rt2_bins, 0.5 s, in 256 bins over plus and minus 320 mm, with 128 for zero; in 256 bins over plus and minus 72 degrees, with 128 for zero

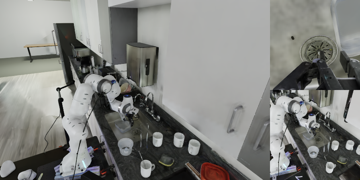R 522 223 101, 12 5 -99, 12 99 6, 29. Camera -8 -901 1054, 41 81 -42, 89 -46 0

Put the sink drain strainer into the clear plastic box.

0 146 122 116 124 133 106 177
